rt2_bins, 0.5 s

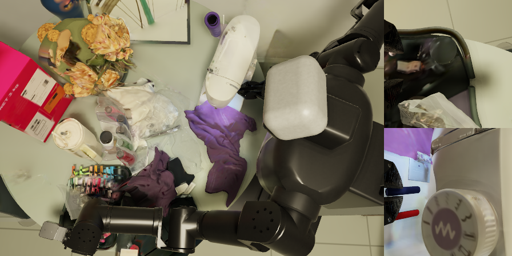R 231 -239 124, 80 12 -59, 14 -99 0, 9. L 524 496 70, 30 4 -95, 14 -99 0, 35. Camera 192 287 1258, 12 -26 -96, -90 -43 0

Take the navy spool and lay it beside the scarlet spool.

0 129 128 126 128 131 127 255 127 129 125 128 129 128 156
